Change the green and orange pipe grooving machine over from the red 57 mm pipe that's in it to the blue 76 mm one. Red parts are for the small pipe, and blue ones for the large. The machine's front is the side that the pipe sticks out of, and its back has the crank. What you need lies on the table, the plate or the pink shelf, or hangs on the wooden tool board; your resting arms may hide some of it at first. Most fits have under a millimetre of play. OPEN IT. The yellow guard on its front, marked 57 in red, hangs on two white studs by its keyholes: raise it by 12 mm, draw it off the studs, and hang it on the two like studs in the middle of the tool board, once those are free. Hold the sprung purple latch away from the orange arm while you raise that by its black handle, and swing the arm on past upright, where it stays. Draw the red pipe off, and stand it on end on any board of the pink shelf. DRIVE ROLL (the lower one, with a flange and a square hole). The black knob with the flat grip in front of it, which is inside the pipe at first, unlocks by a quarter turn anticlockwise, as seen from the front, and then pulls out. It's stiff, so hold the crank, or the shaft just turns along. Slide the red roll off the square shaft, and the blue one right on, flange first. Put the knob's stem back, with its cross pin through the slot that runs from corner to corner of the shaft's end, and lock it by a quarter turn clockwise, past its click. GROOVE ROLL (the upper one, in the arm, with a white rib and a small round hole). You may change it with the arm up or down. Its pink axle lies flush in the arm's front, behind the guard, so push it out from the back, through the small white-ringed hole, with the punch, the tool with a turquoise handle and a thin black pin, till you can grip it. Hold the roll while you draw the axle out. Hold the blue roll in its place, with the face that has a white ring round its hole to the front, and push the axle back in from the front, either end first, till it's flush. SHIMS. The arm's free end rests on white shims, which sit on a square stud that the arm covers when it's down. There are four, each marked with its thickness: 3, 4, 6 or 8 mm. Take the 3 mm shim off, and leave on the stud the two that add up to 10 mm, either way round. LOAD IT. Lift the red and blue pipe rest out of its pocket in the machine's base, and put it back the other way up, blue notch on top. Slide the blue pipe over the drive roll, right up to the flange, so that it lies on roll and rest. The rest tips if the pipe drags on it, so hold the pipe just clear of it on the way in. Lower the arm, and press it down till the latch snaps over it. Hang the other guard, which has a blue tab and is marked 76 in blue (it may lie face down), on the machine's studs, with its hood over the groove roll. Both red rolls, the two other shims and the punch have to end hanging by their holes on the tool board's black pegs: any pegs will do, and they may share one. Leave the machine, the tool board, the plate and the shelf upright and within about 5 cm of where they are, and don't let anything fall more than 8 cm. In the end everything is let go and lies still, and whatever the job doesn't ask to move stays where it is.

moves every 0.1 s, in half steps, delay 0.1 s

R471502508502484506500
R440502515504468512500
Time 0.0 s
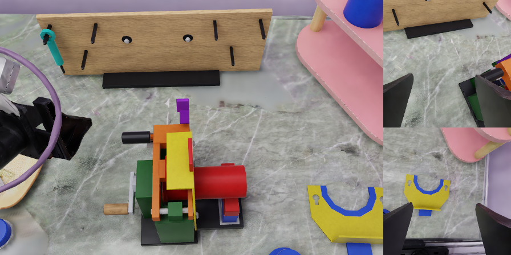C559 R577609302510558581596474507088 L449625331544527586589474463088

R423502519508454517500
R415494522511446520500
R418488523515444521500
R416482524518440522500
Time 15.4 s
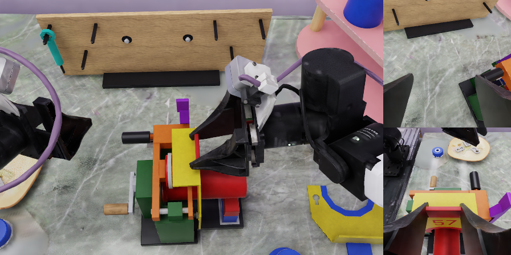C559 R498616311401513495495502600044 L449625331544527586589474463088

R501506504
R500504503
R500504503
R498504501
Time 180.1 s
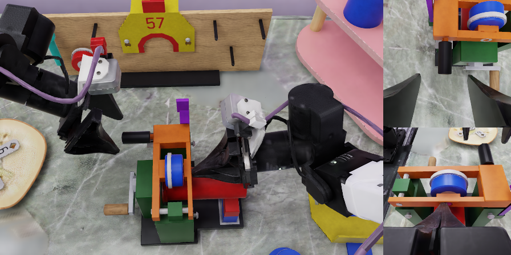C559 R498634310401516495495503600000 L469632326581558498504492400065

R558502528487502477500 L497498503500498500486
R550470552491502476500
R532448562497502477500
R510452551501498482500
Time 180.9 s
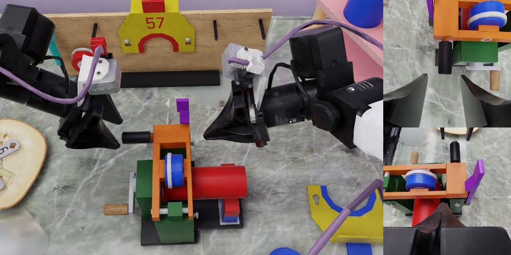C559 R503625323404529497498504600000 L469632326581558498504492400048

R492478512503496495500
R493482511
R495484509
R493482511
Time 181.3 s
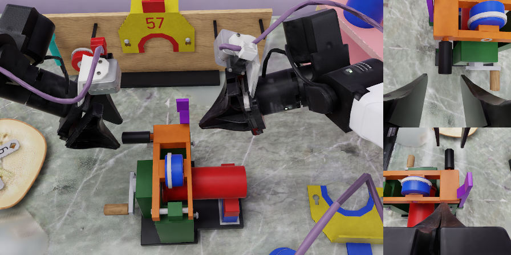C559 R501621326405532497497501600000 L469632326581558498504492400048

R492482509
R492482509
R492482509
R495484507
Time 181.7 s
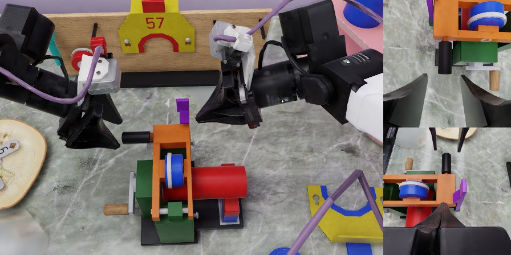C559 R500619327405532496496500600000 L469632326581558498504492400048

R498488504
R501492502
R501494502
R501494502
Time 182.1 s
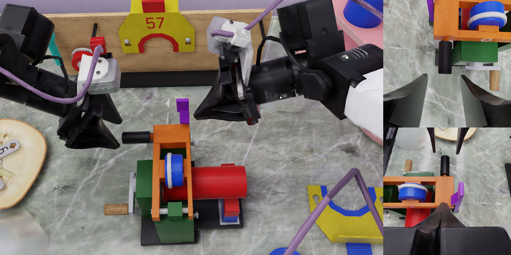C559 R499618328405532496496500600000 L469632326581558499504492400048

R501494502
hold
hold
hold
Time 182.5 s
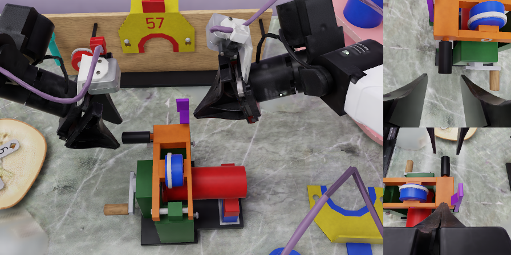C559 R499618328406533496496502600000 L469632326581558499504492400048

hold
hold
hold
hold
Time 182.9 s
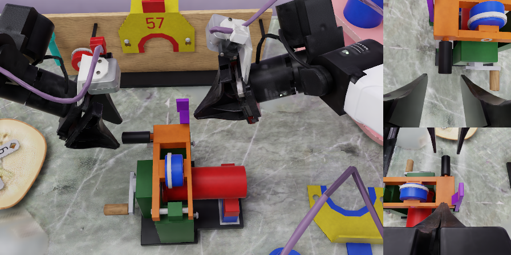C559 R499618328406533496496502600000 L469632326581558499504492400048

R481506505 L510506502
R463516509503500500500 L519514505502498499500
R465514510 L519514505
R468508521 L523520500
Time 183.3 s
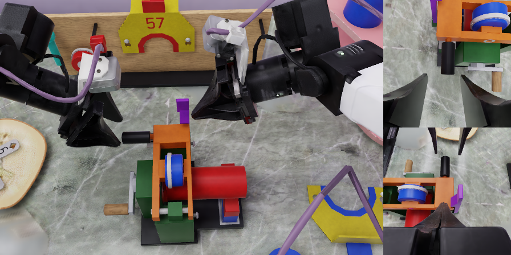C559 R497619328406533495495501600000 L469632327581558500506493400048

R480498532 L529520495
R489494540 L532520492
R496498539 L532520492
R501502530 L526514494
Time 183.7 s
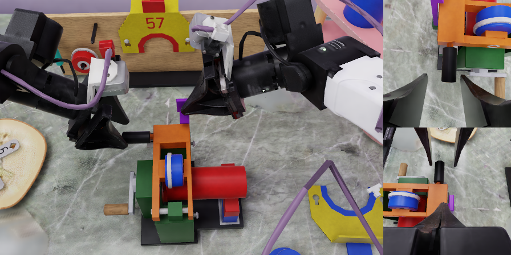C559 R494620331406533494494501600000 L472635327581558501506493400048

R500500526 L522512492499502498500
R502498524 L519510492
R503496529 L518510491
R504496530 L518508488497504500500
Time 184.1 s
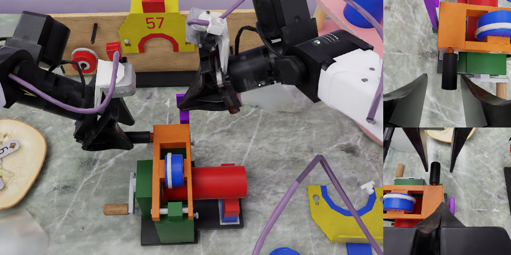C559 R493620333406533494494502600000 L474636328582558501507493400048

R504494533507504502500 L519510485497506500500
R504494530508504504500 L517508486497506500500
R503494526510504502500 L514508489
R504494525510504502500 L512508490
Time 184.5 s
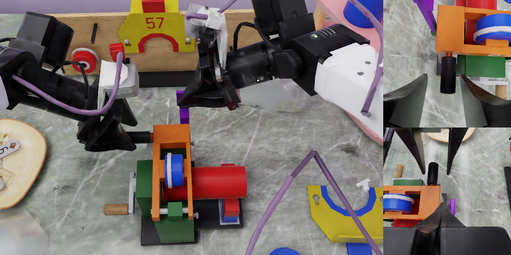C559 R492620335406533493494504600000 L475636327582557501506493400048

R504494525510506502500 L512510490
R504494525510506502500 L512508490
R504494525510504502500 L511508488
R503494523510504502500 L510508490
R505494522508504501500 L505508493
R504494517508504501500 L502506496
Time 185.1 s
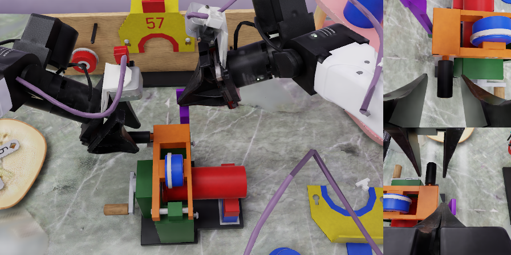C559 R492620336406533494494503600000 L477636326582558499504492400048

R503494513506504501500 L500504500
R502496509
R501498504
hold
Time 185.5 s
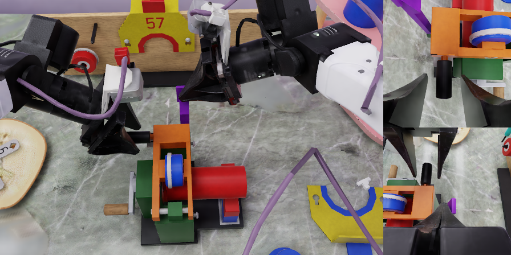C559 R493620337405532495495501600000 L477637326582558499504492400048

hold
hold
hold
L500502500499500498461
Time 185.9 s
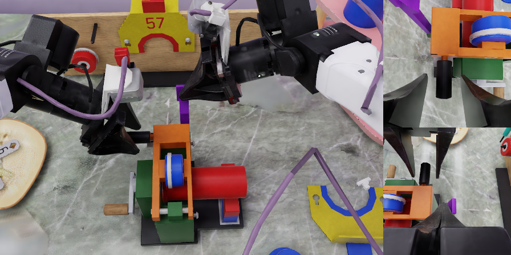C559 R493620338405532496496500600000 L477637326582558499504492400048

L500502500499500498461
L500502500499500498472
L500502500499500498490
R500500497 L500502500499500498490
